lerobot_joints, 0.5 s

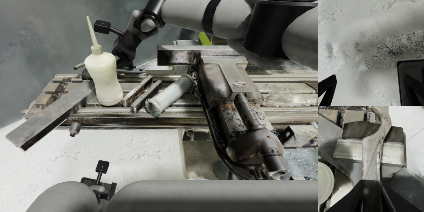R joints -81 -8 -67 -46 43 25 -57, 557 222 61, -7 65 -76, 100 8 -2, 23. L joints 52 31 13 -132 2 47 -3, 279 308 -360, 47 16 -87, -9 -97 -23, 89. Torso joints 700. Base. Camera 63 61 362, 69 0 -72, 0 -100 1
{"right_j1.pos": -81.5, "right_j2.pos": -8.4, "right_j3.pos": -67.2, "right_j4.pos": -46.4, "right_j5.pos": 43.2, "right_j6.pos": 24.9, "right_j7.pos": -56.7, "right_grip.pos": 26, "left_j1.pos": 52.2, "left_j2.pos": 31.1, "left_j3.pos": 12.7, "left_j4.pos": -131.9, "left_j5.pos": 2.1, "left_j6.pos": 46.8, "left_j7.pos": -2.7, "left_grip.pos": 99, "t1.pos": 700.1, "forward.pos": 0.0, "left.pos": 0.0, "turn_left.pos": 0.0}

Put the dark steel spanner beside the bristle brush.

{"right_j1.pos": -81.7, "right_j2.pos": -8.8, "right_j3.pos": -67.4, "right_j4.pos": -46.0, "right_j5.pos": 43.0, "right_j6.pos": 24.5, "right_j7.pos": -56.5, "right_grip.pos": 40, "left_j1.pos": 52.2, "left_j2.pos": 31.1, "left_j3.pos": 12.7, "left_j4.pos": -131.9, "left_j5.pos": 2.1, "left_j6.pos": 46.8, "left_j7.pos": -2.7, "left_grip.pos": 99, "t1.pos": 700.1, "forward.pos": 0.0, "left.pos": 0.0, "turn_left.pos": 0.0}
